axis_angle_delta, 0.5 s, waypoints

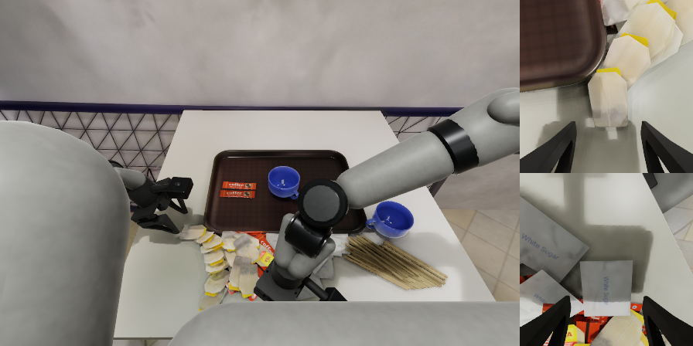R 254 17 45, 5 7 -100, -81 59 1, 58. L 407 249 57, -7 -50 -87, -99 14 0, 54. Base. Camera 65 60 568, 70 0 -72, 0 -100 0

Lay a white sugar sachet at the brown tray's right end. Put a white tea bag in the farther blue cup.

right gripper: 5.9
left position: 0.0 0.0 -0.5; rotation: -0.21 -0.27 0.94 0.3; gripper: 5.5
base: 0.0 0.0 0.0
